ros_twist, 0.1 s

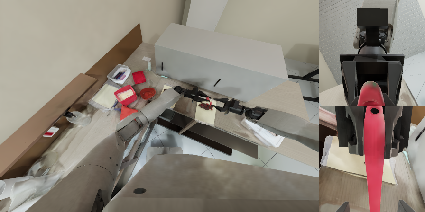R 445 -298 208, 47 85 -22, 84 -36 41, 39. L 451 -250 239, -47 -85 23, -84 36 -41, 18. Base. Camera 161 63 741, 43 1 -90, 1 -100 -1

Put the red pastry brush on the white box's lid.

right_twist: {linear: {x: 0.041, y: 0.054, z: 0.012}, angular: {x: 0.04, y: -0.05, z: -0.01}}
right_gripper: {position: 0.040}
left_twist: {linear: {x: 0.000, y: 0.000, z: 0.000}, angular: {x: 0.00, y: 0.00, z: 0.00}}
left_gripper: {position: 0.000}
cmd_vel: {linear: {x: 0.000, y: 0.000}, angular: {z: 0.00}}
